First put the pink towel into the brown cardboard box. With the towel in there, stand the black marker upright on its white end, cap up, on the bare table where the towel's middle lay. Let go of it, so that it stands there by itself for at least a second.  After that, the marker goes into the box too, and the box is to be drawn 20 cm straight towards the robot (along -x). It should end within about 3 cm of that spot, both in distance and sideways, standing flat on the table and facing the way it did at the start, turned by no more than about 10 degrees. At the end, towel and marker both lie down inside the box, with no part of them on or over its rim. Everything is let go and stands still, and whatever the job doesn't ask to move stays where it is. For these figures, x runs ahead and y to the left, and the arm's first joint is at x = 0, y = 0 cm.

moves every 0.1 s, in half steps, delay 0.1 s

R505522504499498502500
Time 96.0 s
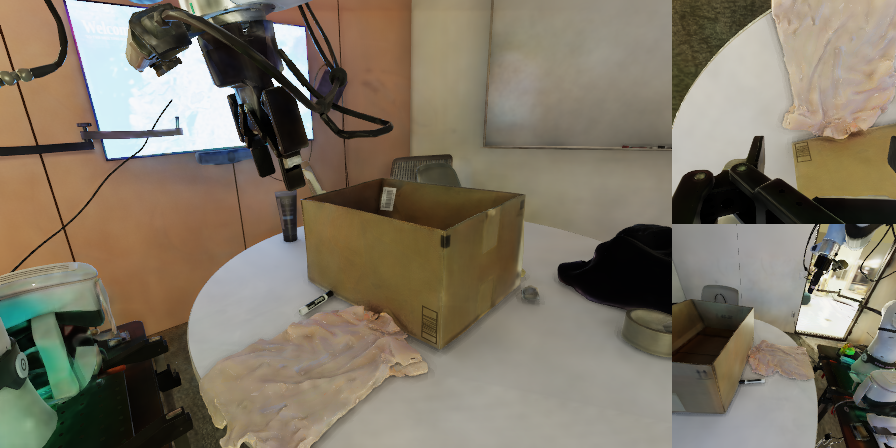C517 R481520349516598515449495586087e354440319

R508542506496496502500
R515580513493492505500
R523608516489490507500
R530636520488486508494
R536650519487484510494
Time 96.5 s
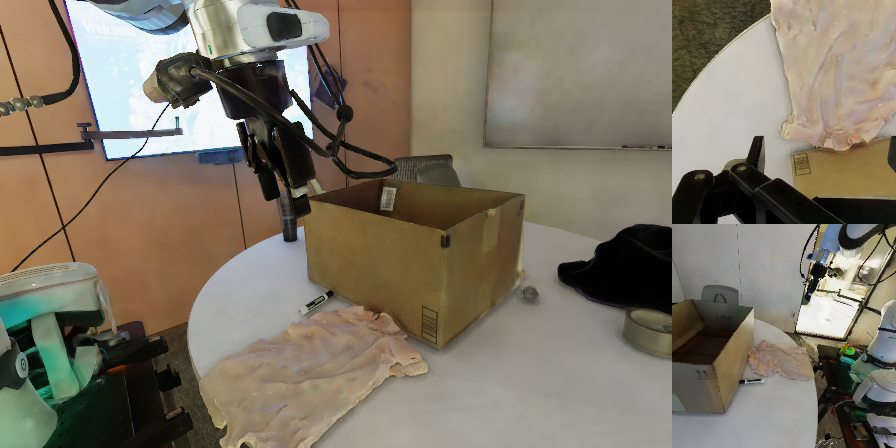C517 R482533352513598513447496584085e362438322

R537658518485482511493
R540660517485482511500
R540660517487484510500
R539660519490486510500
R537660518490488510500
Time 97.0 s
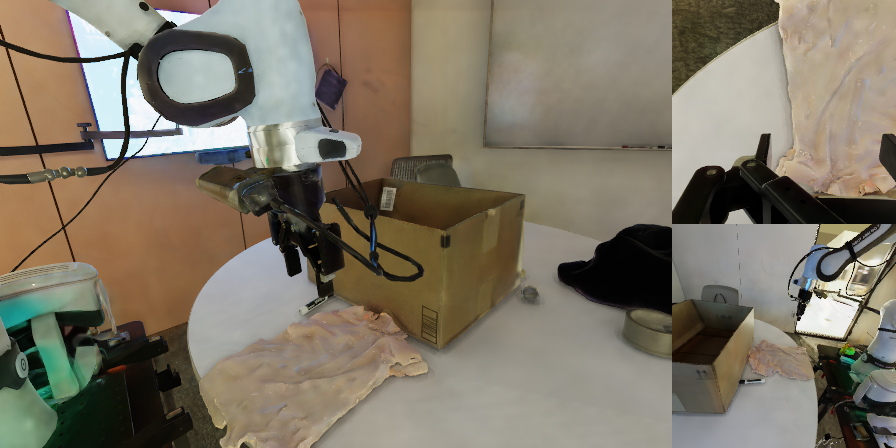C517 R487563356505600505439499579078e384436333

R538660516491488508500
R538660511492490506500
R536662509493492505500
R529652506496494505500
R525642505
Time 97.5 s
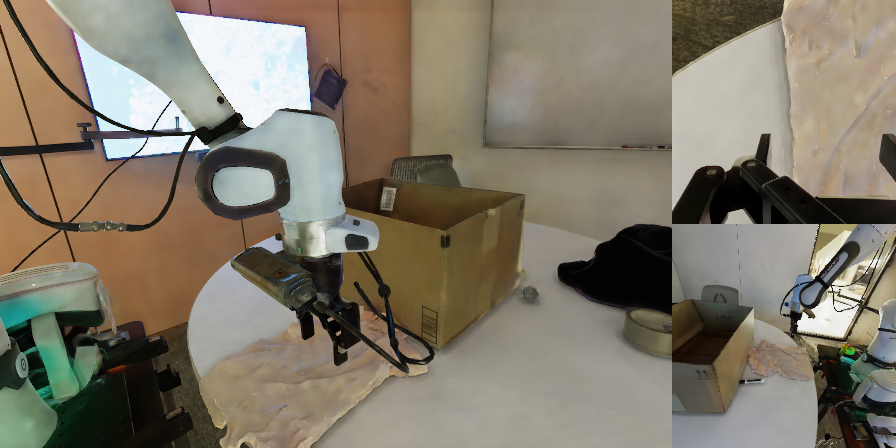C517 R489592358500600500435500576078e408443347

R523618501
R521596499
R521568499
R520548501
R519526502
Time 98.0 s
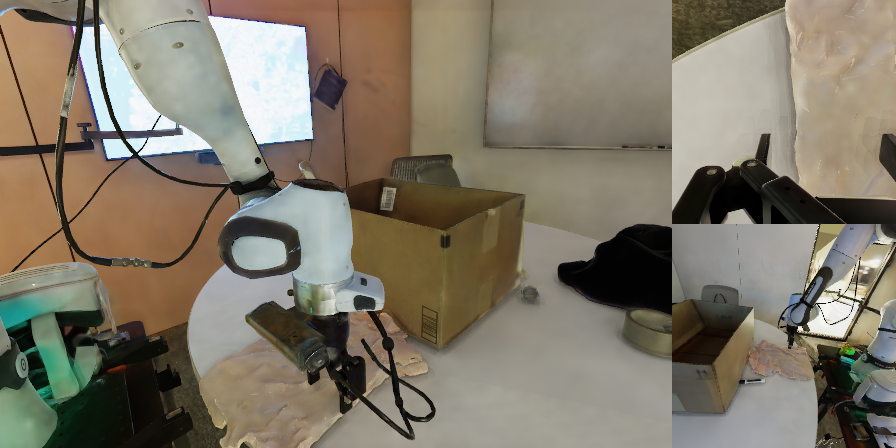C517 R490611358499600499434500575078e422452355

R517512504
R515502504
R515498504
R512498505
R510498503
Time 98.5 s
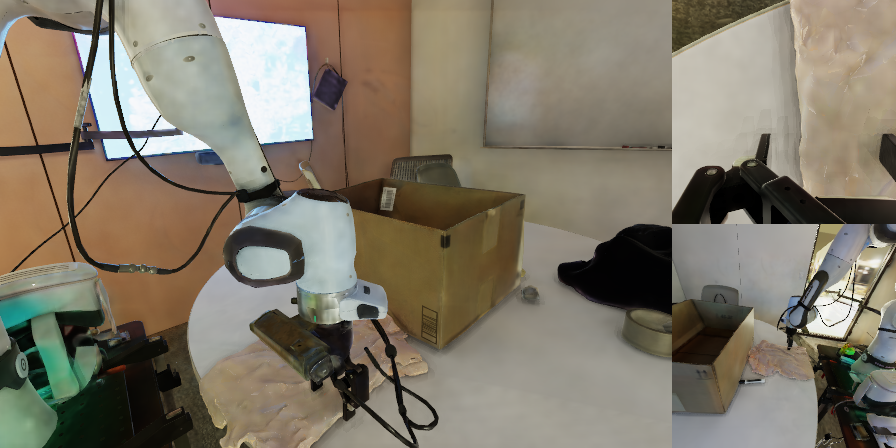C517 R491612358499600499434500575078e425454356

R509498502
R506500499
hold
hold
hold
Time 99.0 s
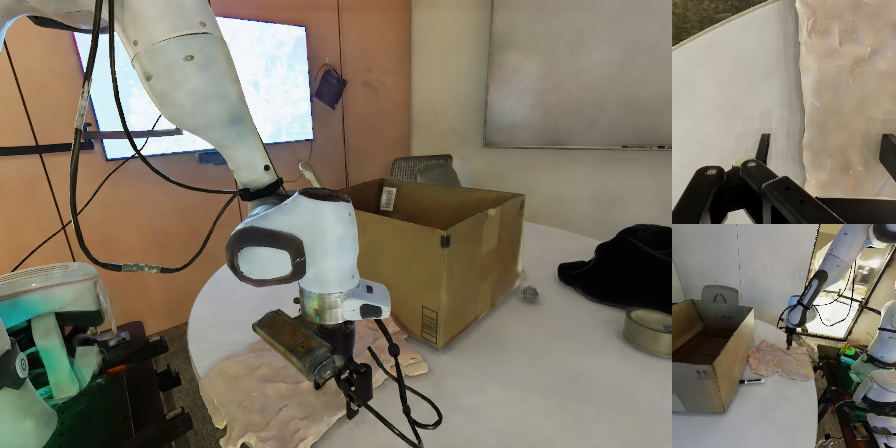C517 R492612358500600500434500575078e425455355

hold
R500506500
R501512498
R501516498
R501518498
R503520497
R503518497
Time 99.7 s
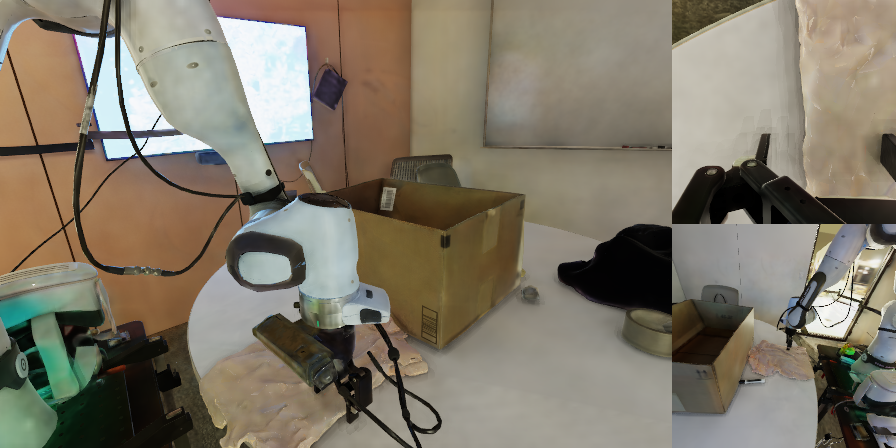C517 R492615358500600500434500575078e427456355

R503518500
R503518500
R503518500
R501520498
R501526498
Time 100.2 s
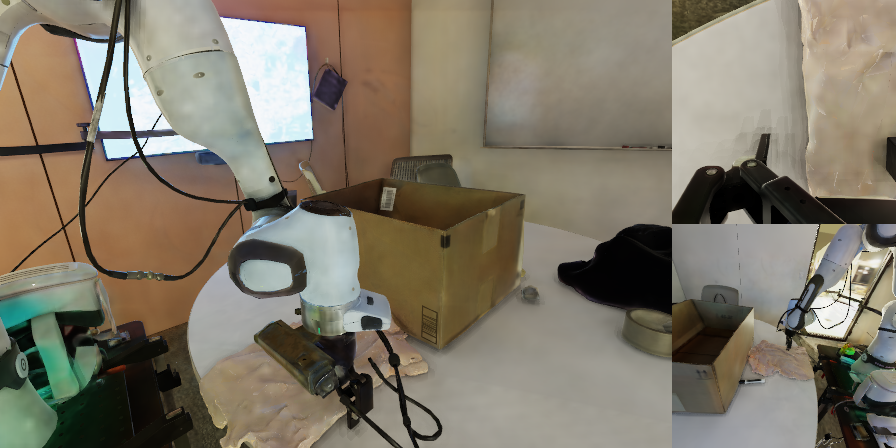C517 R492617358500600501434499575078e428457356

R500500500
R500500500
hold
hold
R498500499500500500460
R498500499500500500460
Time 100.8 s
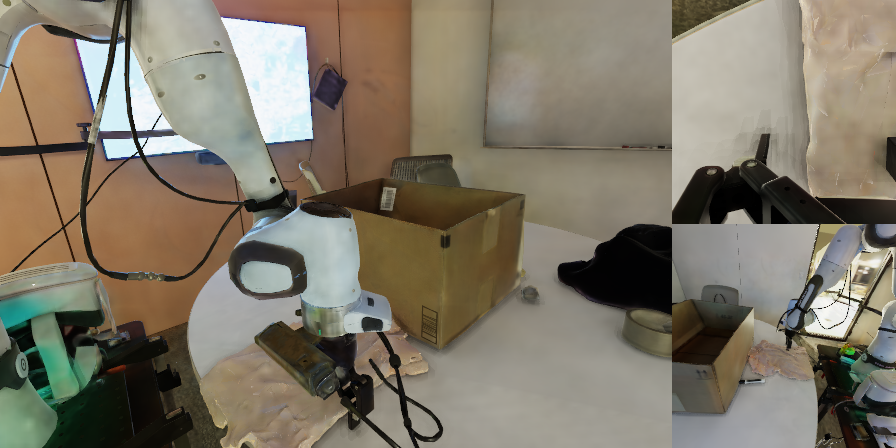C517 R492617358500600501434499575077e429458355

R498500499500500500460
R494506495499500502460
R491510492499500502460
R489514491497500503460
R484516494499500504463
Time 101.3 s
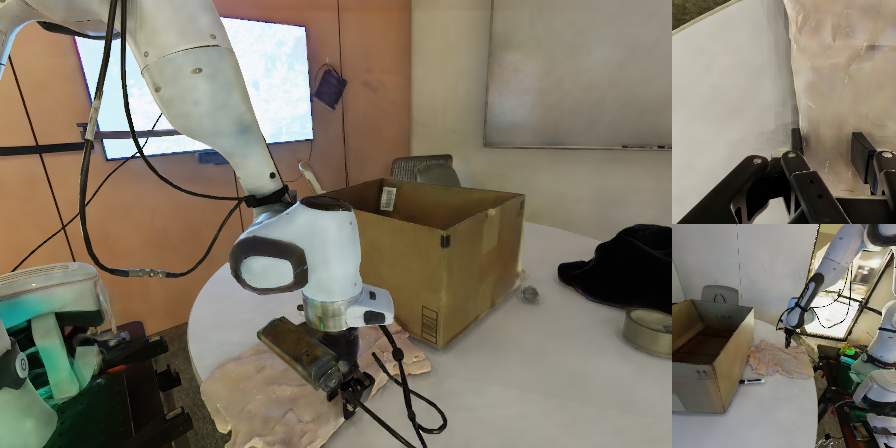C517 R495614358502600501434500575028e428457355

R479520501498500506473
R478520505498500506483
R482516506499500504490
R482514506499500504491
R483514504499500504491
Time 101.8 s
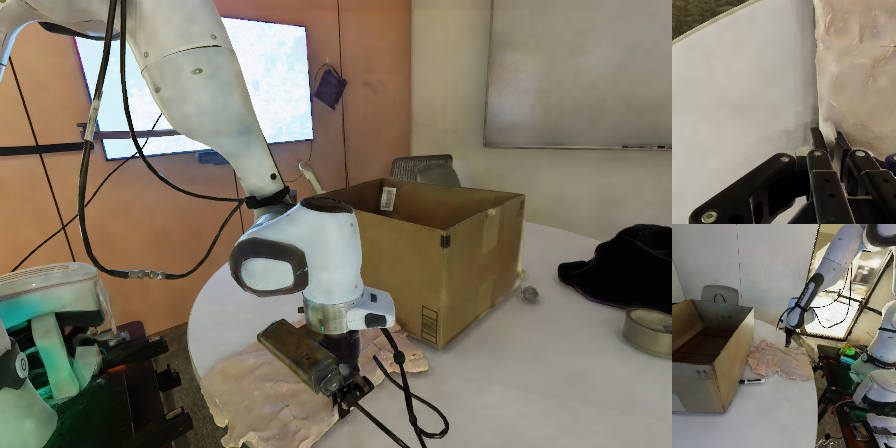C517 R494615357502600501434500575010e428457355

R483514504
R483514504
R483514504
R483514504
R483514504
R483514504
R483514504
R483514504
R483514504
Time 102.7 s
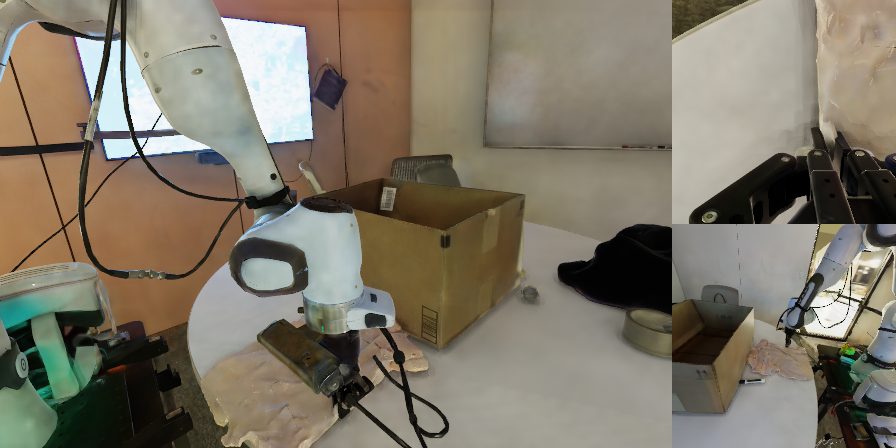C517 R494615357502600501434500575010e428457355

R483514504
R483514504
R483514504
R483514504
R483514504
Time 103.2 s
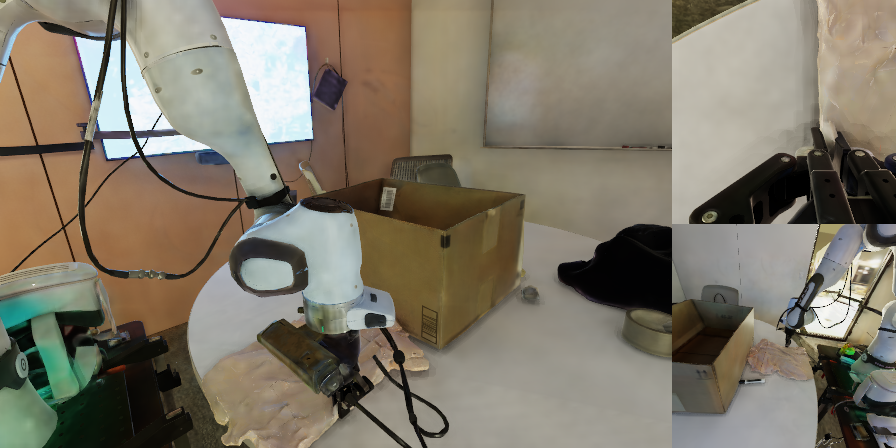C517 R494615358502600501434500575009e428457355

R483514504
R483514504
R483514504
R483514504
R483514504
R483514504
R483514504
R485514503
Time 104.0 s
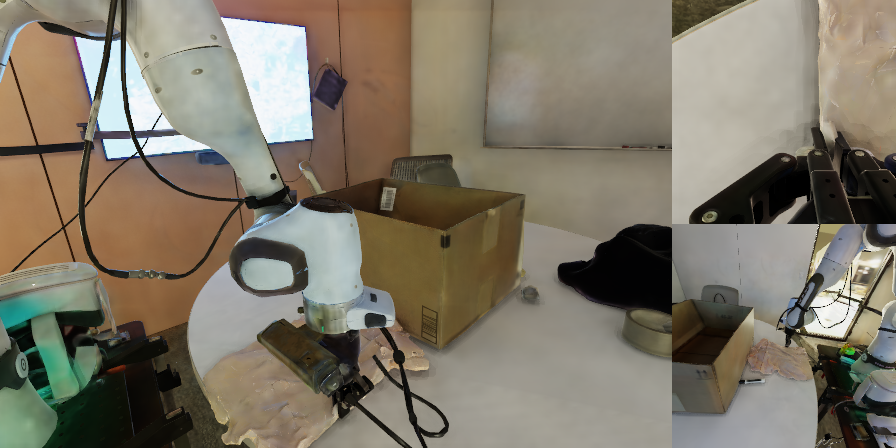C517 R494615358502600501434500575009e428457355

R485514503
R485514503
R485514503
R485514503
R485514503
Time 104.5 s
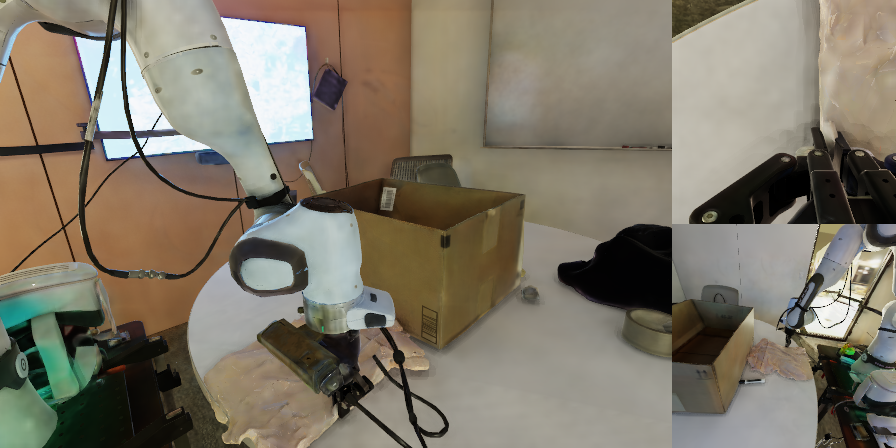C517 R494615358502600501434500575009e428456355

R485514503
R485514503
R483490504
R482466506
R480422509
R477380512
R474338515
R466310516
R458300517502504501492
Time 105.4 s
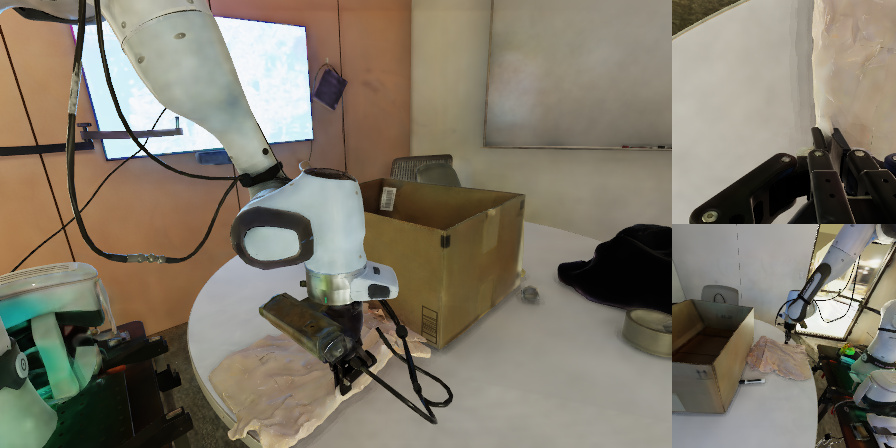C517 R496599360501600500433500574009e417449352

R450300516503504500492
R444304514
R444310511503504500492
R446314512503504500492
R448318509501504498492
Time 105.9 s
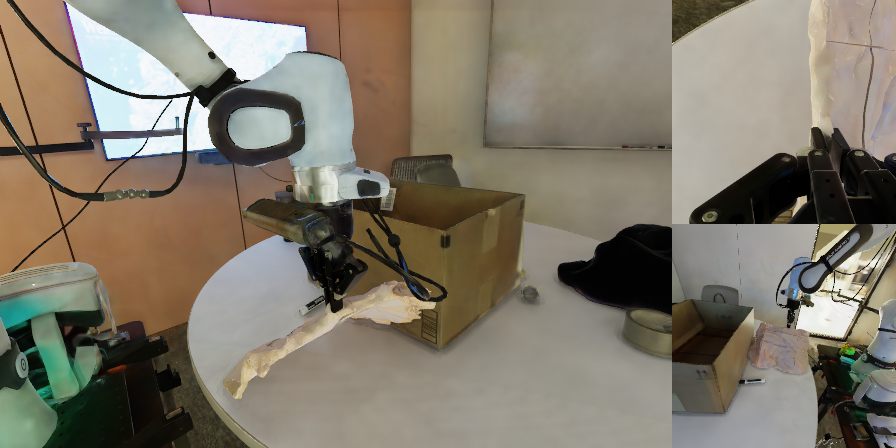C517 R493564365502600504432499574009e393437339

R453320510501504498492
R457320511
R461322512500504497492
R465322510498506496492
R467324512498506496492
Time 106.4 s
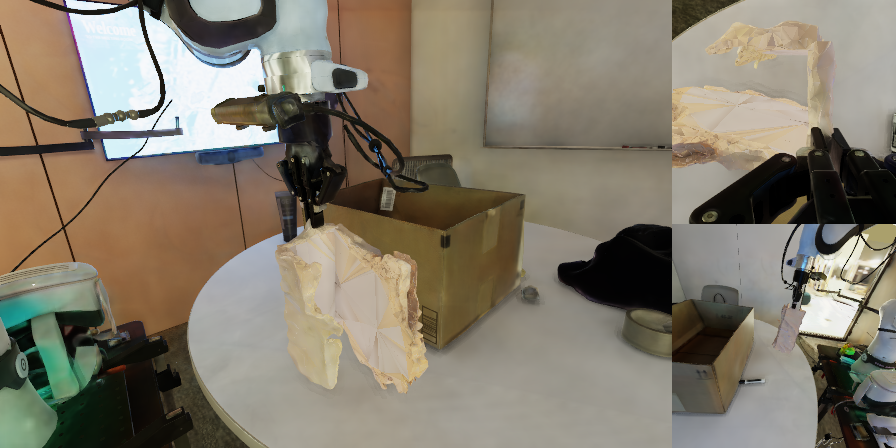C517 R488534369504600508432497573009e376435329

R469326513497506497492
R473328520497506497492
R478330526497506497492
R484336538498506496492
R488340549501506496492
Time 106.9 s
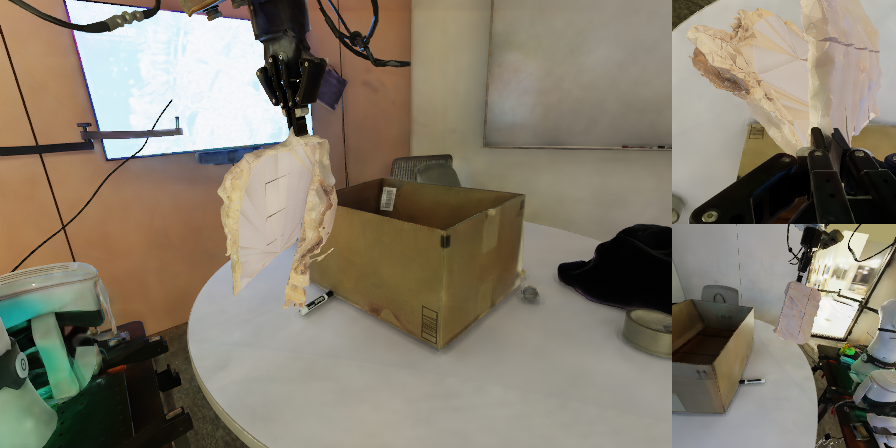C517 R484498376509599511432498573009e368436325

R495348569503506497492
R499356582505508497492
R513374604505508497492
R522392622507508495492
R533420639508508496492
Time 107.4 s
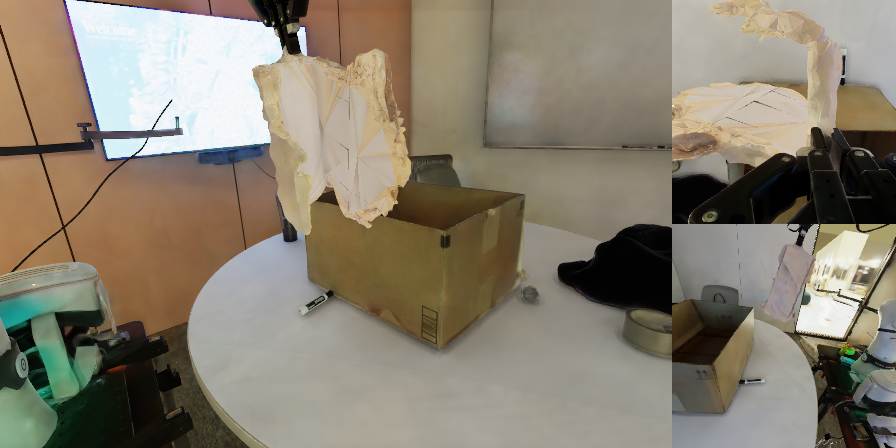C517 R484471393516597517431499572009e371436329

R540442650508508496492
R548468656509508495492
R557484661509508492492
R560500663510510490492
R562508663510510490492
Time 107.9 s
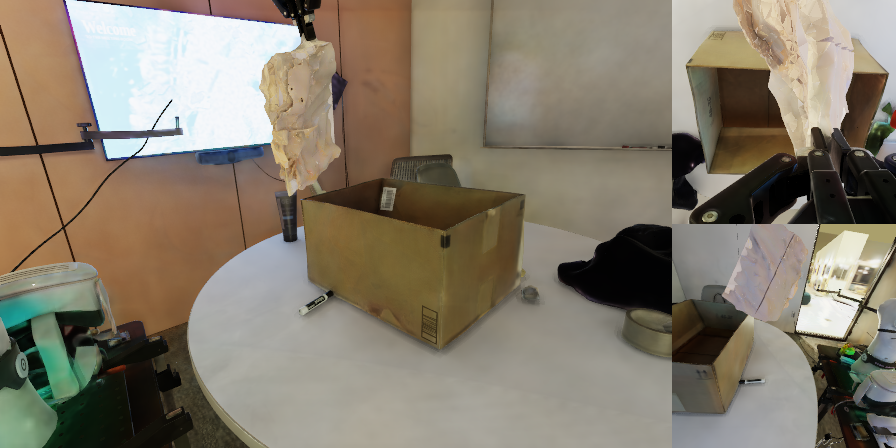C517 R490465423521595524430498572009e383436340

R560510663512508492492
R560510663512508492492
R557508651512508492492
R553506640510508490492
R547502616509508492492
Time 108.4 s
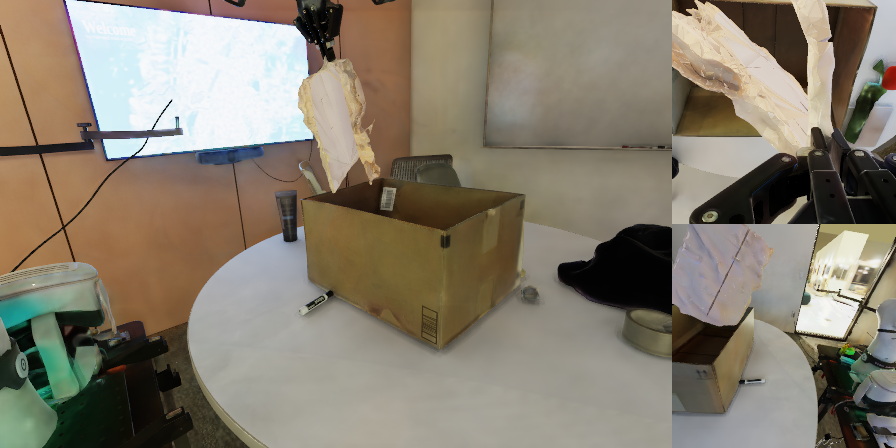C517 R499470453527591531430496572009e394439353

R540498596506508492492
R535494568504510493492
R529490550502510494492
R524488528499510494492
R518488512499508494492
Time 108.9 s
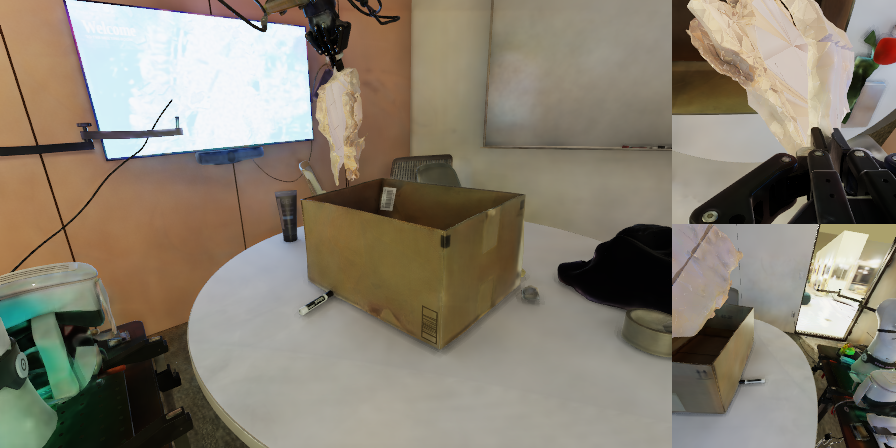C517 R503471467528589535430494572009e401444362

R514488501498508496492
R510490498498508496492
R509492495497508497492
R509494495497508497492
R507496495497508497492
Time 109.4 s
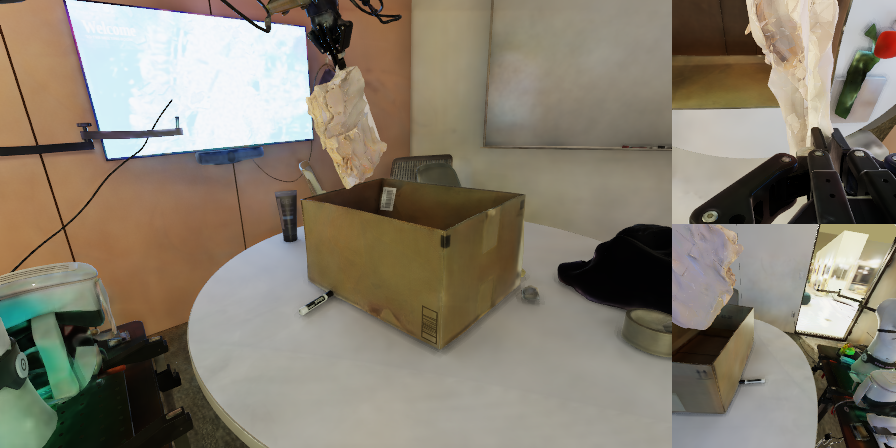C517 R504470468530589535431495572009e402444363

R503498497497506497492
hold
hold
hold
R501500496
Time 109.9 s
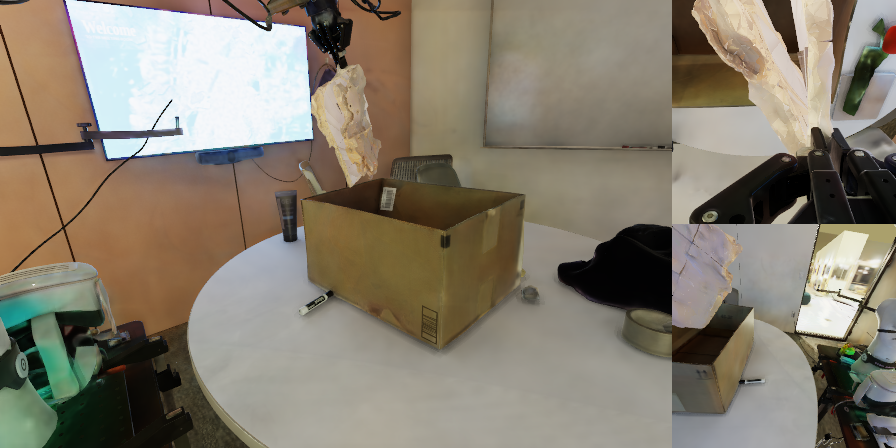C517 R505470468532589533433496574009e402445364

hold
hold
hold
hold
hold
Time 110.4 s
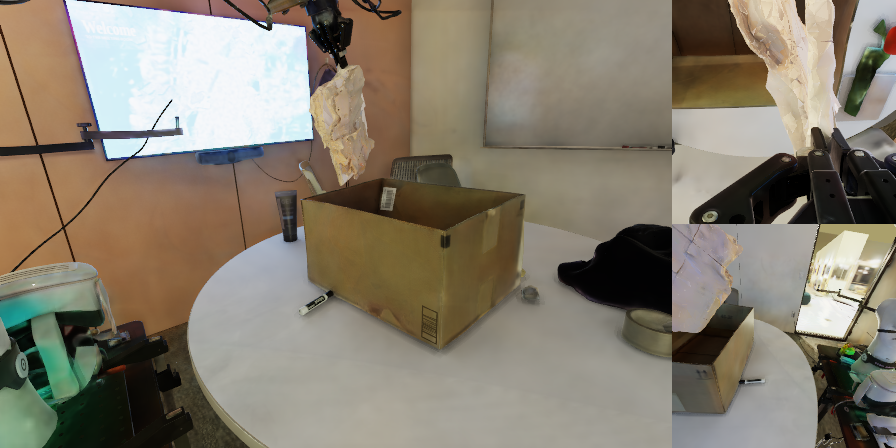C517 R505470468532589533433496574009e402445364

hold
hold
hold
R505522507
R510542513
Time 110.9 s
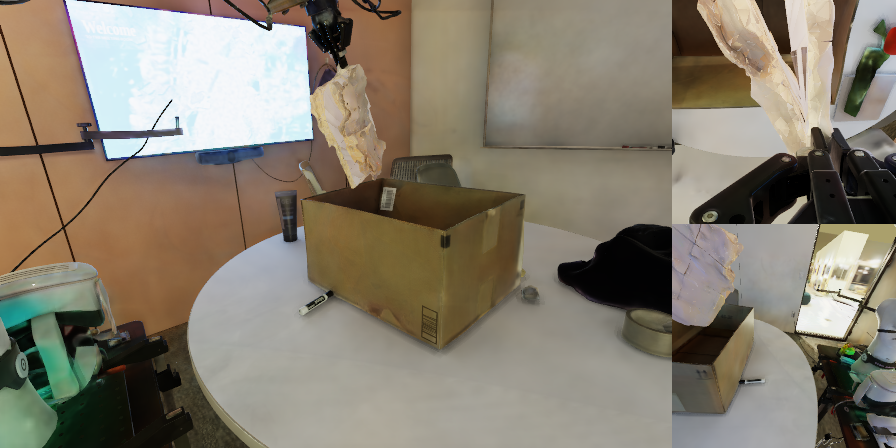C517 R505470468532589533433496575009e403445364

R519580524498498499492
R527610533497500497492
R535636539
R540650543497500495492
R540654543497502495492
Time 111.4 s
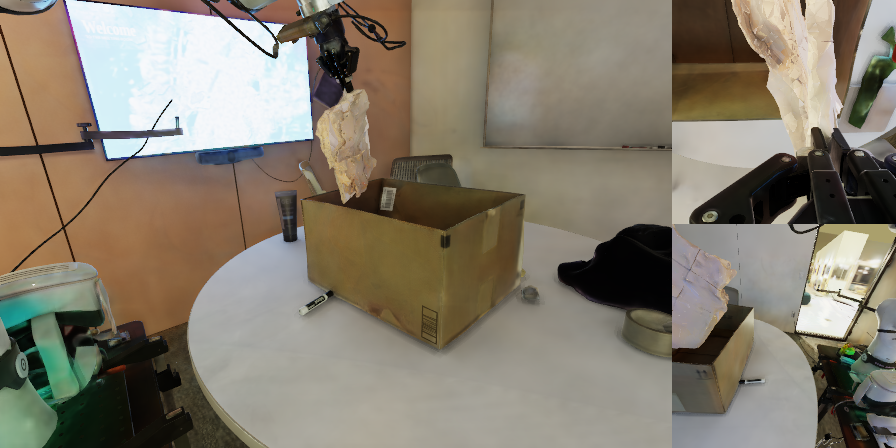C517 R509489473531590530433498574009e406448368

R541652542498502493492
R541650539498502493492
R542648537498502493492
R547648528498504493492
R552646525498504493492
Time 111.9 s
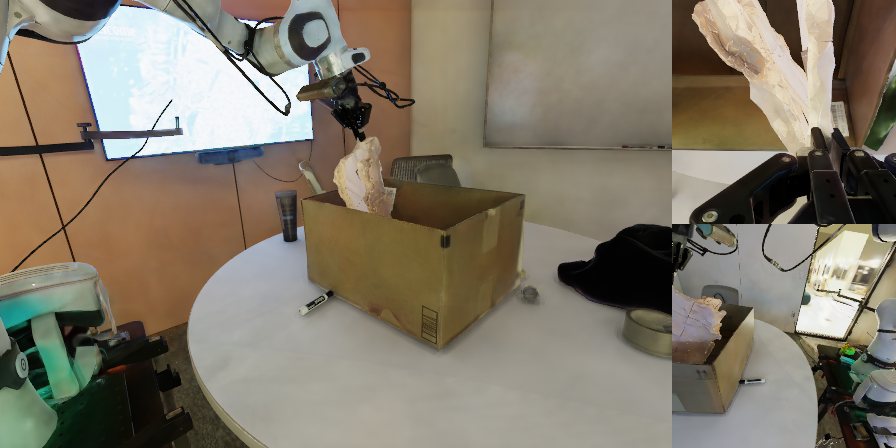C517 R517519481533590527433503574009e413457376

R562644510499504494492
R571640499498504496492
R587624476498504496492
R601608456498504493492
R610590433498504496492
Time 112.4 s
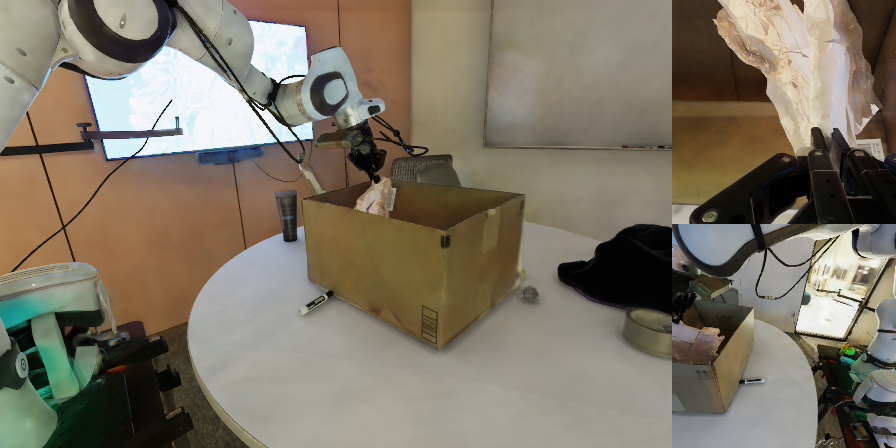C517 R529546479536591522436507576009e421468382

R608582413497502497492
R599592411497502500492
R592602417497500503492
R568614440498500506492
R550624458498500509492
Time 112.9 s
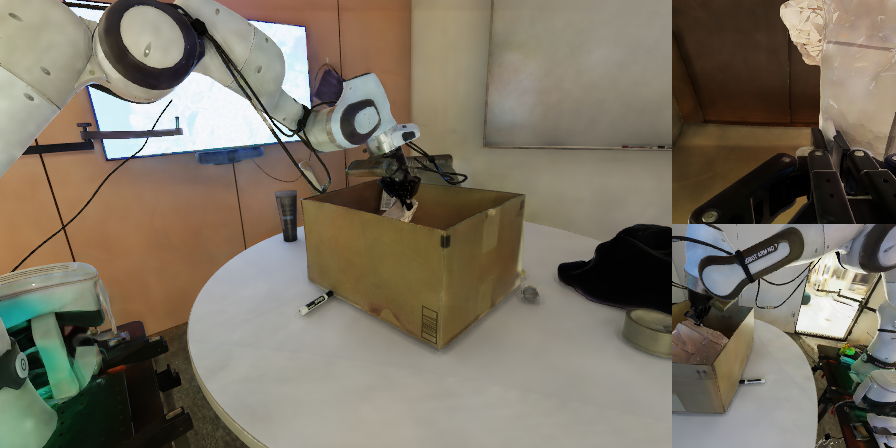C517 R548563461537592516439511578009e431478382

R529624480498498512492
R518616494500498513492
R516588500502498510492
R516566500502500510492
R513546500505500509492
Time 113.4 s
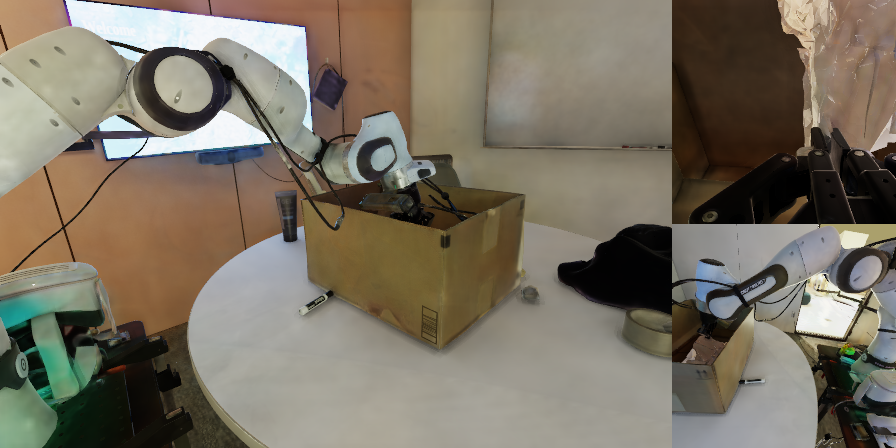C517 R551584457532594511439512578009e437490383

R510534500505500509492
R507520501505498507492
R504510501506498505492
R502504504506498505492
R500500503506498505492
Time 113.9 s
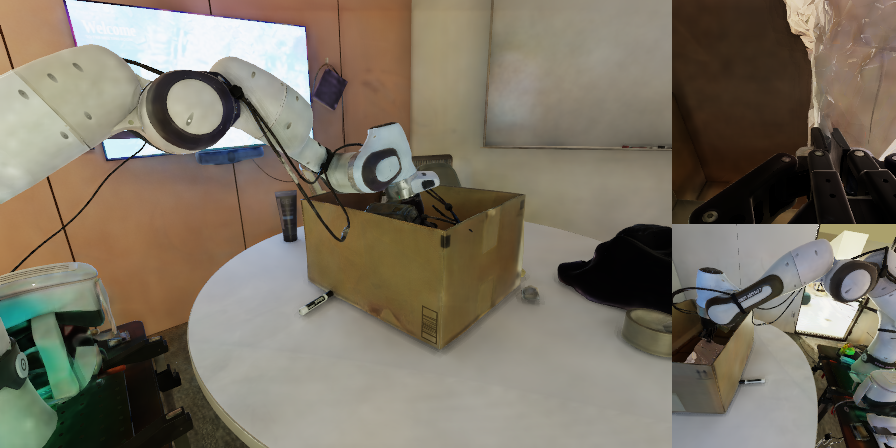C517 R553588456531595510439512578009e439495383

R499500502506498505492
R499500502506498505492
R500500500506498505492
R500500500
hold
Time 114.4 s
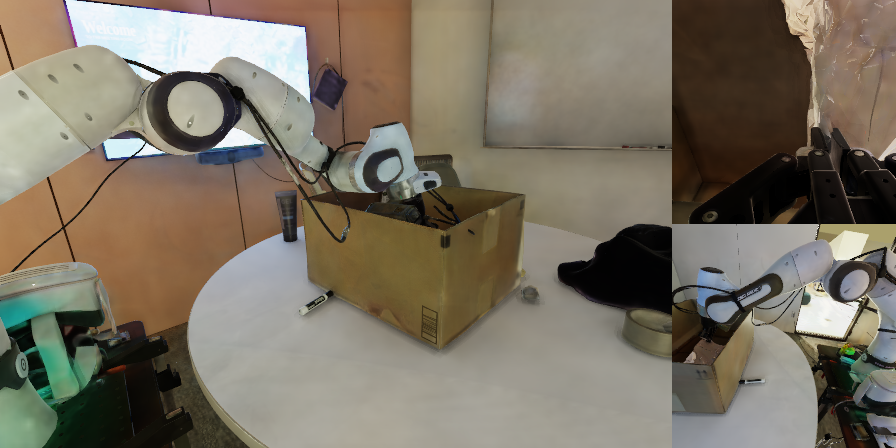C517 R553588456529595513438508578009e439496383

hold
hold
hold
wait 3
R498500499500500500537
R498500499500500500537
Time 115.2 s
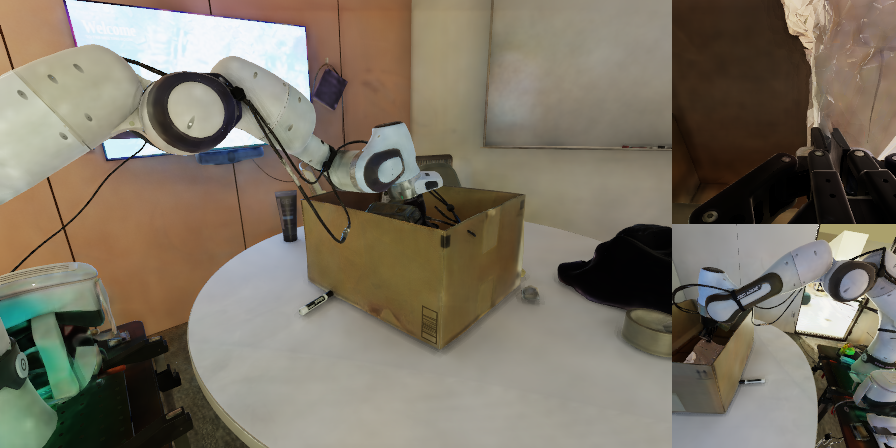C517 R553588457528595513438508578011e440496382

R500500500500500500535
R500500500500500500525
R500500500500500500517
R498500499500500500507
hold
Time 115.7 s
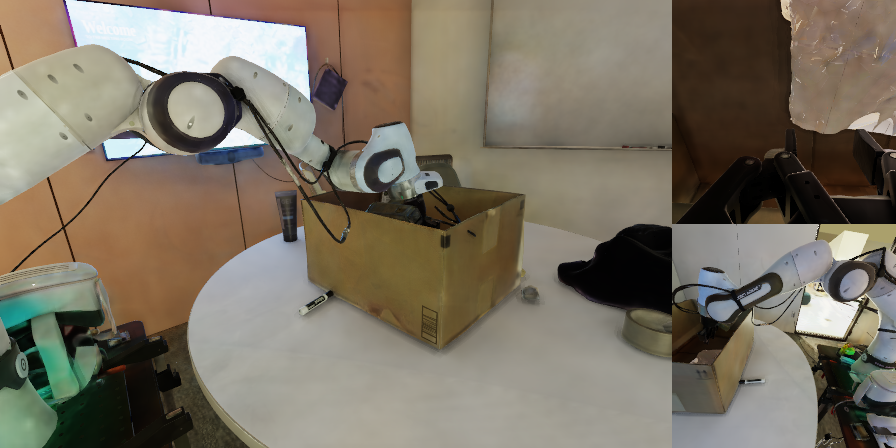C517 R553588457528595513438508578045e439496382

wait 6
R498478499
R497456497
R497412495498502499500
R494376492
R489346488
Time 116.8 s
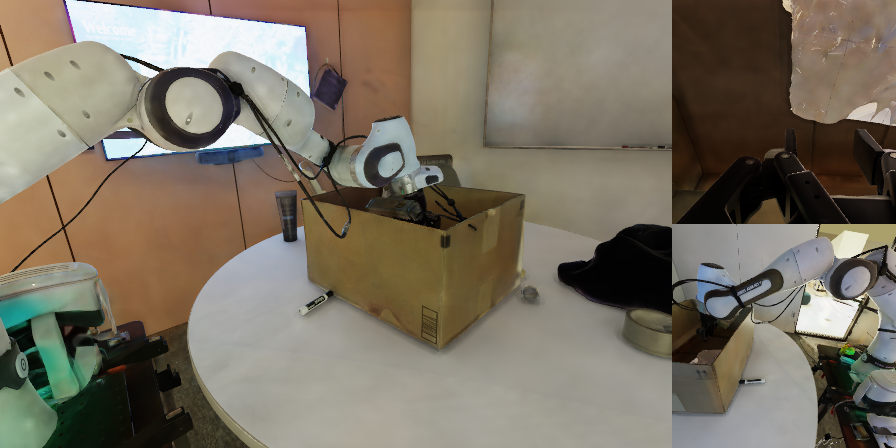C517 R553580457530594514438508578045e438492381

R486330483496504502500
R474328478496504505500
R461332475496504505500
R430352471495502506500
R403370467495500506500
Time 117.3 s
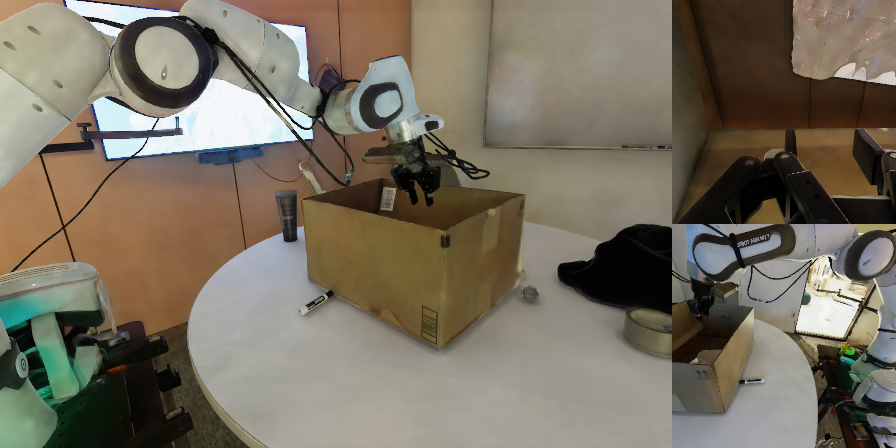C517 R550548456529595514438507578045e432477378

R367404460494498511500
R341428451495498512500
R323458444494496513500
R311476440496496515500
R307496439497496513500
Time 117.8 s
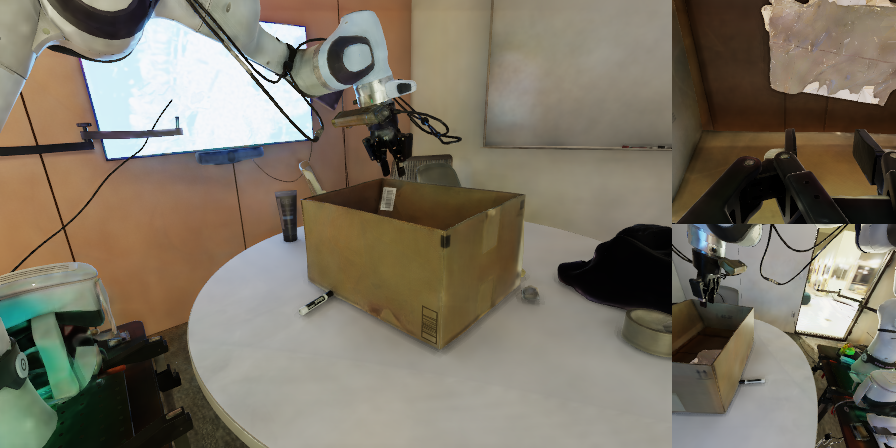C517 R527534453522597513434505575045e419458371

R305506440498496512500
R310522441500496510500
R314532445501496508500
R326554450501496506500
R336572453502496504500
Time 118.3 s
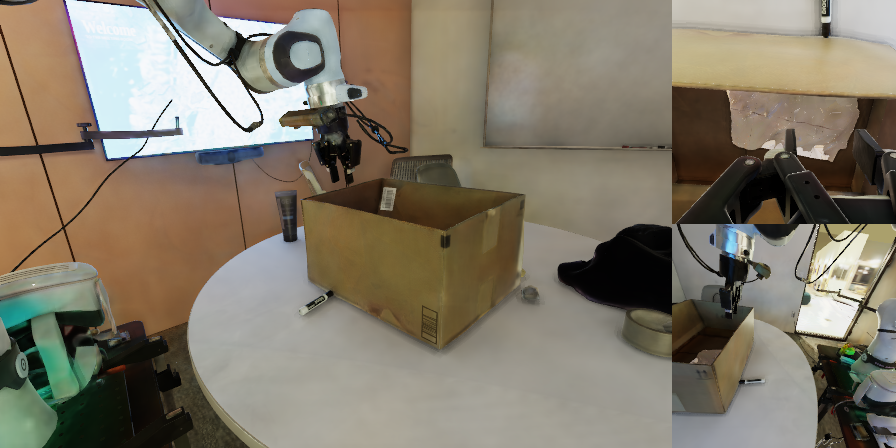C517 R495538447512599512429500570045e403444361

R371602461503496500500
R402626471504496498500
R443646478504498495500
R472656487502498494500
R492662491504498493500
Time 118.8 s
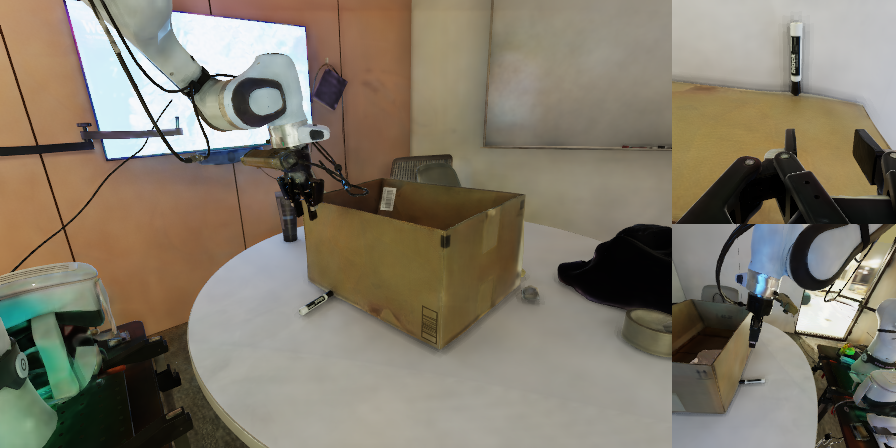C517 R477561442511599513426499567045e399442360

R503666497504496493500
R506656492502496494500
R507642485501496496500
R510614482
R511590480503498497500
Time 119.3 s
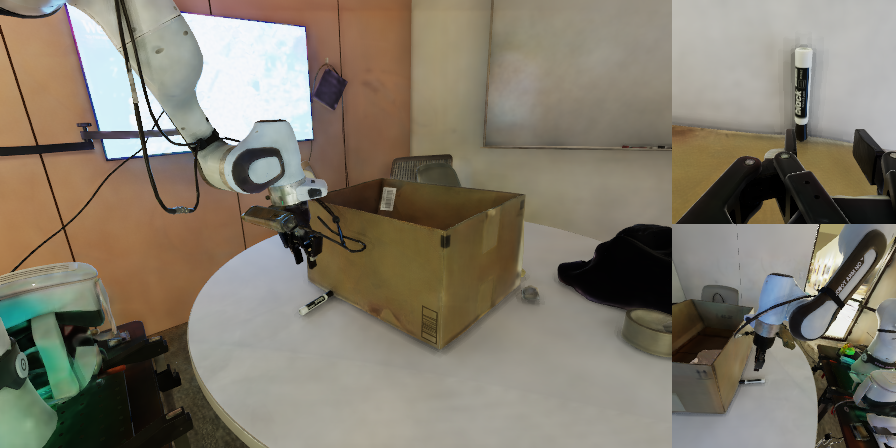C517 R476591440512598514425500566045e408449368

R511562483
R507542488504498498500
R504520495
R502508501
hold
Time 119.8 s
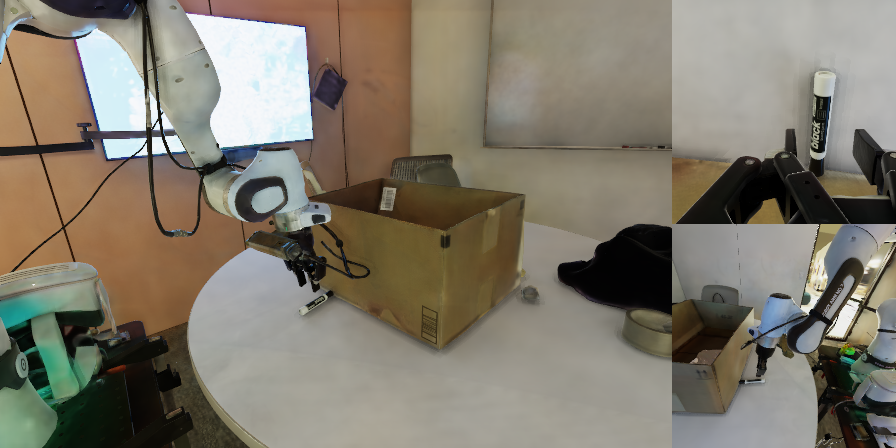C517 R477600437512598514424500565045e413454372

R499496504
R499496504
R500496503
hold
hold
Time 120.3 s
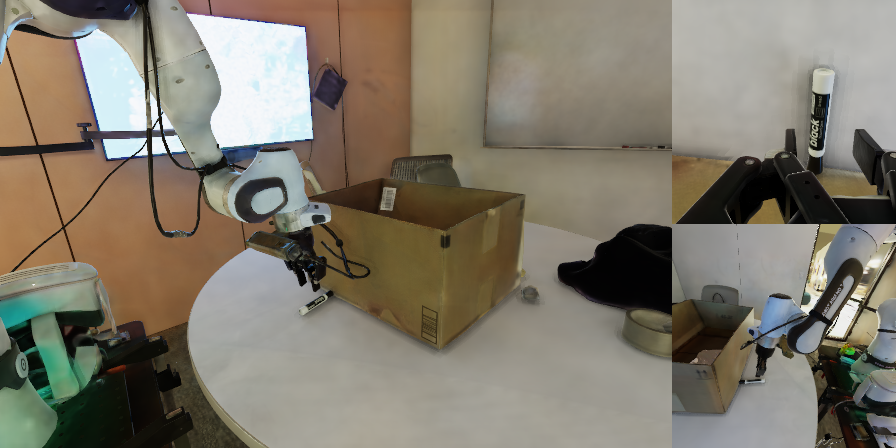C517 R477599437513598515424499565045e414454372

hold
hold
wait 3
R500512503
R501526506
R501550508
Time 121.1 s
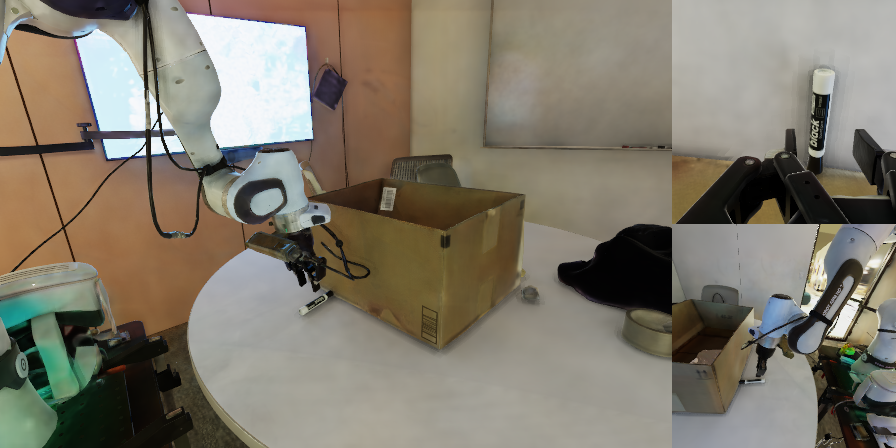C517 R477600437513598516424499565045e415455372

R501572514
R503578515
R508576519
R511562522
R511550522
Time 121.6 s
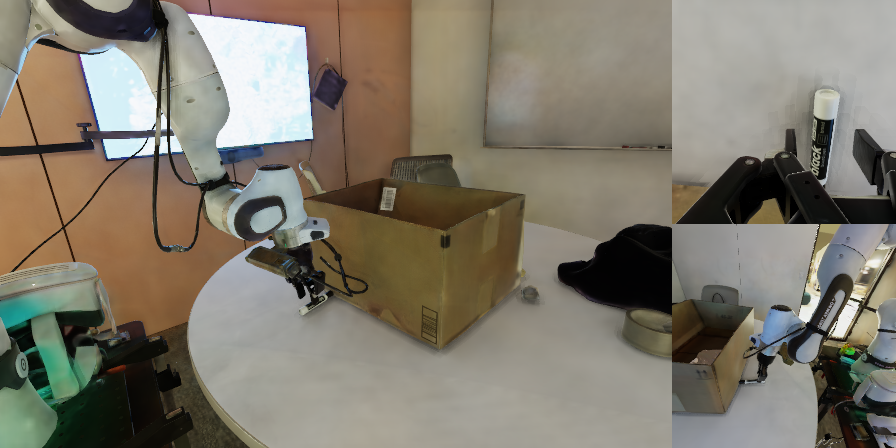C517 R476610437512598516424499565045e418459376

R512532520
R510520516
R511514515
R510510513
R508510512
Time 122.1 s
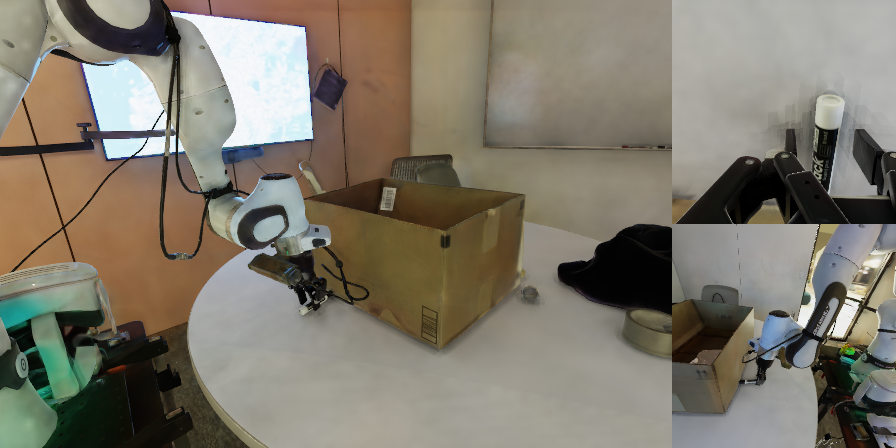C517 R476613438512598516424499565045e420463378

R507510511
R506512508
R506510505
R504506501
hold
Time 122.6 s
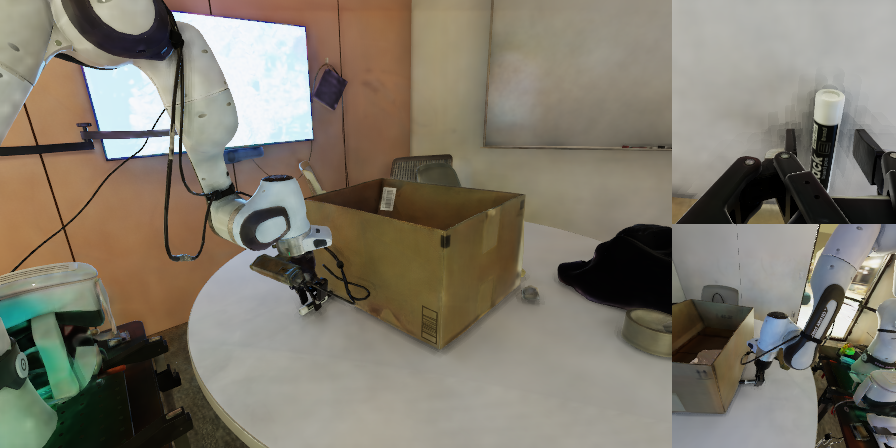C517 R477615440513598516424499564045e421464379

hold
hold
R498496499
R498496499
R498496499
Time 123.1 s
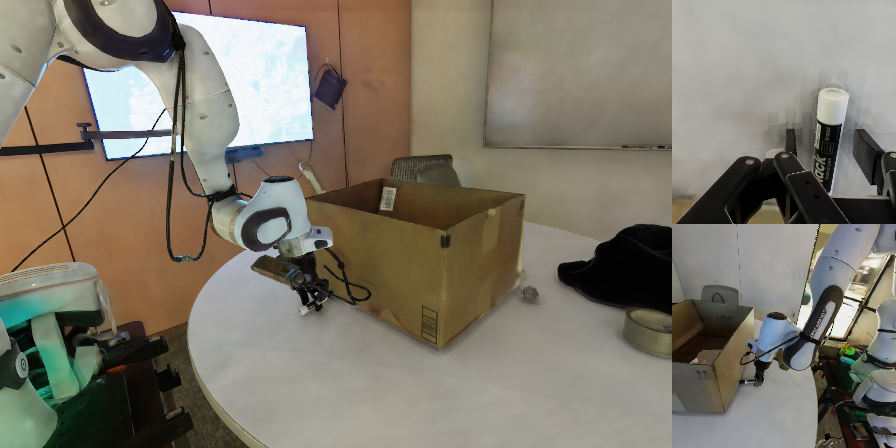C517 R477615440513598516424499565045e421464379

R498496499
R498496499
R498496499
R498496499
R498496499
R498496499
R498496499
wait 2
R497500497
R495500496
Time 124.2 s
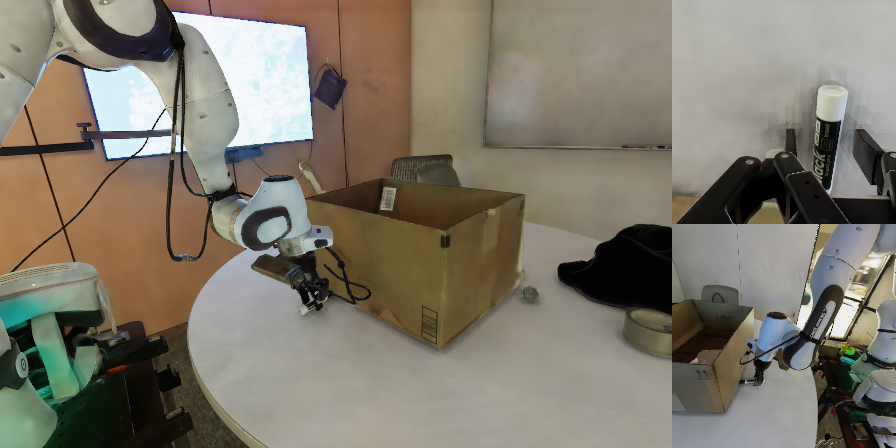C517 R478614440513598516424499565045e421464379

R495502496
R495500496500500500460
R497500497500500500460
R497500497500500500460
R498500499501500498468
R500500500501500498478
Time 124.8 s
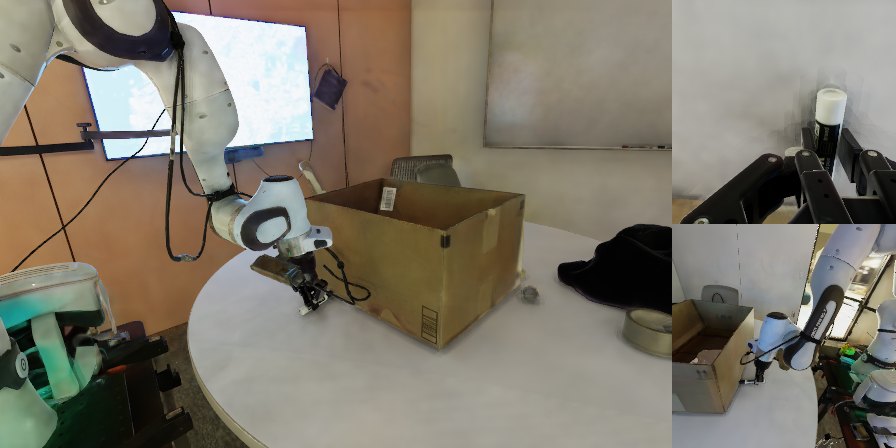C517 R477615439513598516424499565017e420464379

R500500500501500498484
R502500501501500498484
R502500501501500498484
hold
hold
hold
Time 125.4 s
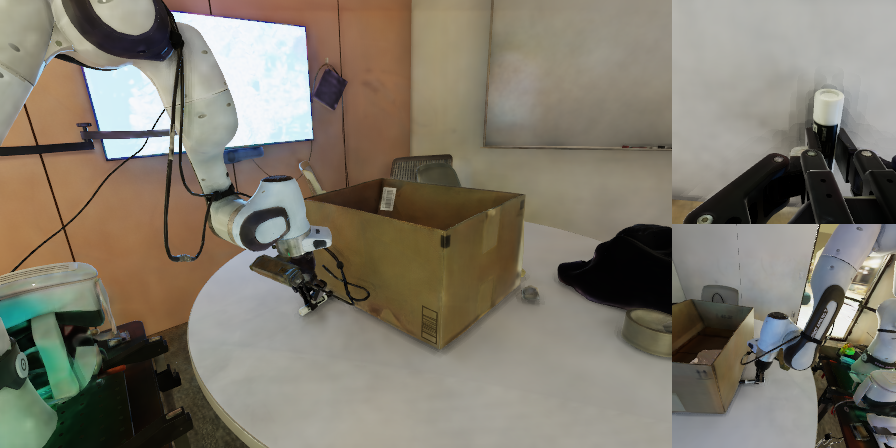C517 R477614439513598516424499565017e420464379

hold
R494482492500502500490
R485464480500504500490
R482446446499520502490
R482434415497536503490
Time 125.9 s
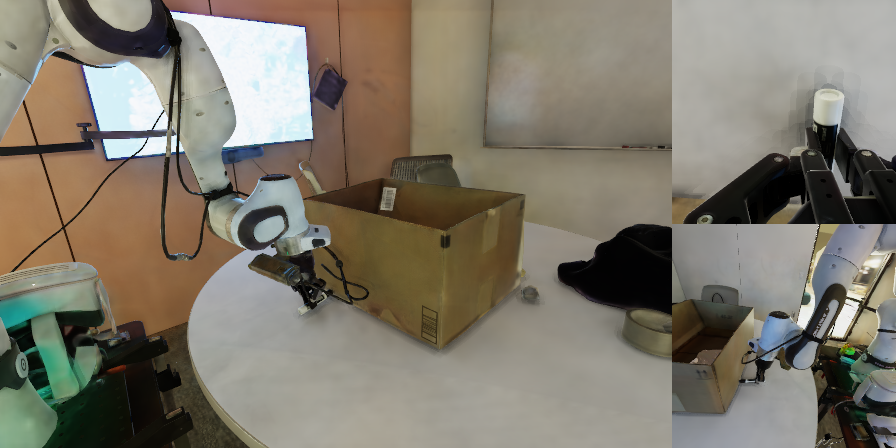C517 R476612438514598516426499567017e418461377

R492442384497554503490
R499454367496566505490
R505470362498574506490
R510480363499578504490
R511492367500578503490
